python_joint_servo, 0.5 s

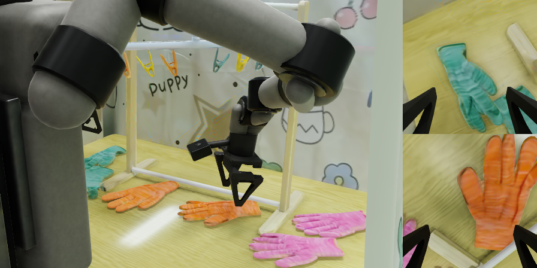R joints -48 56 -65 -109 -23 -4 -68, 385 -127 74, -8 12 -99, 68 73 4, 89. L joints 17 49 27 -134 21 62 -34, 456 354 117, 63 -17 -76, -37 -92 -10, 73. Camera -452 -602 532, 79 52 -33, 55 -83 0
right.servo_j([-0.846, 0.974, -1.143, -1.899, -0.404, -0.076, -1.194])
right.gripper.move(0.089)
left.servo_j([0.294, 0.858, 0.464, -2.331, 0.371, 1.087, -0.599])
left.gripper.move(0.073)

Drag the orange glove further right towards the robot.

right.servo_j([-0.863, 0.814, -1.187, -1.809, -0.522, -0.059, -1.227])
left.servo_j([-0.121, 0.508, 0.181, -1.885, 0.278, 1.449, -0.294])
left.gripper.move(0.074)
